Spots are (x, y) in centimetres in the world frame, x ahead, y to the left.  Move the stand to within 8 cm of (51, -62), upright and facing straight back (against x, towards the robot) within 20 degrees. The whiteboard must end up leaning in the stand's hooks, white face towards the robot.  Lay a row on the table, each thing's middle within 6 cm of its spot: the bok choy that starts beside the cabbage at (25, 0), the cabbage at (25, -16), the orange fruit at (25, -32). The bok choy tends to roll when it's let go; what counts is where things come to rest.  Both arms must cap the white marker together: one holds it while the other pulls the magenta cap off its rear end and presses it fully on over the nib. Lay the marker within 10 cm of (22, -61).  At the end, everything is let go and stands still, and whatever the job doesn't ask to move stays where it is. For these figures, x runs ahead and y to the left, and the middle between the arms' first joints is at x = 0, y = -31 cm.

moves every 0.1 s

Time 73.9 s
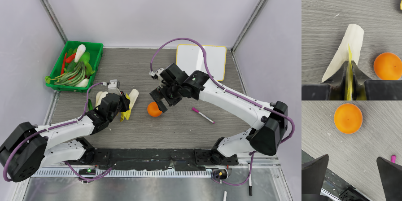C561 R520669341466587536574501567088 L473689357528545585593464489003

L489523494494497507498
L491517494495498506498
L494509496497499504498
L496504498498499502498
L499502499
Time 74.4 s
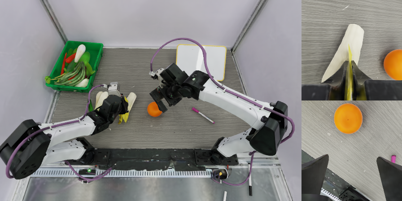C561 R520669341466587536574501567088 L470693356523550584595469493003

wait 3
L501498501
L501498501
L501498501
L502498501
L502498501
L501498501
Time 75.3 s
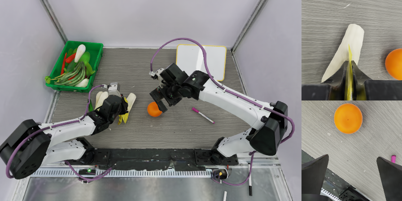C561 R520669341466587536574501567088 L470694356522551583595469493003

L501498501501500499540
L501498501501500499540
L499491501501500499536
L497484502501500500506
L493471503
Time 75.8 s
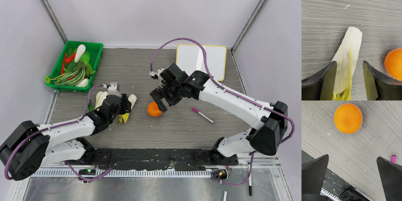C561 R520669341466587536574501567088 L470692356523550584595469493044

L489461504
L484450507
L480447508497502503500
L479446509495503505500
L480446509494505505500
